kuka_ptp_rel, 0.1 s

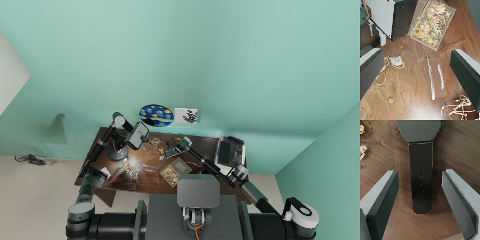R joints 148 -106 -144 -49 27 77 27, 555 88 27, 37 17 -92, 42 -91 0, 31. L joints -129 -70 121 -101 -75 105 56, 485 231 240, -19 -54 -82, -94 34 -1, 50. Camera -102 60 1281, 62 -2 -79, 0 -100 3

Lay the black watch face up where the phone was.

R: PTP_REL {A1 -0.28, A2 1.82, A3 0.53, A4 -4.72, A5 0.28, A6 3.17, A7 0.50}
R: GRIP(30.4)
L: GRIP(49.9)
